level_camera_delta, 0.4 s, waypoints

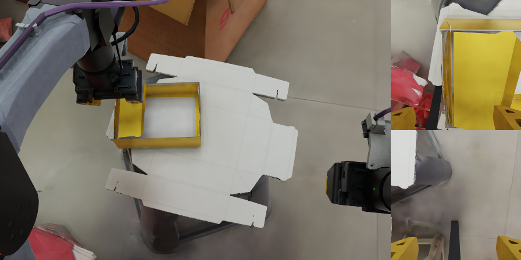R 259 568 114, 4 97 26, 99 -1 -11, 56. L -150 603 283, 1 100 -2, 100 0 4, 55. Camera 700, 0 94 34, 100 0 0

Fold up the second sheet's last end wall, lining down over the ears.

R500500502502499500501 L500500500500500500501
